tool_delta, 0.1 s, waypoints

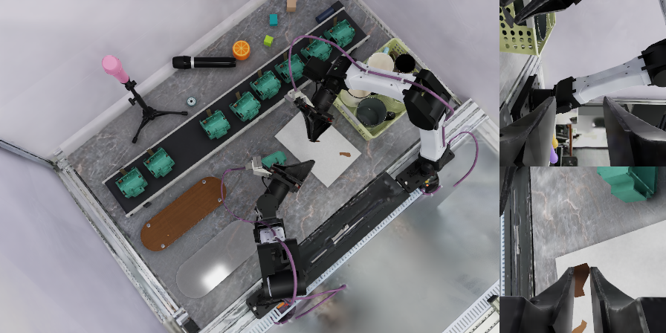R 183 1287 343, -50 43 -76, -43 64 64, 14. L 165 1233 247, 52 1 85, 0 -100 2, 38. Camera 1402, 0 98 19, 100 0 0

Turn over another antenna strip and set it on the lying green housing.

R512488497503517512497 L500500500499500499499
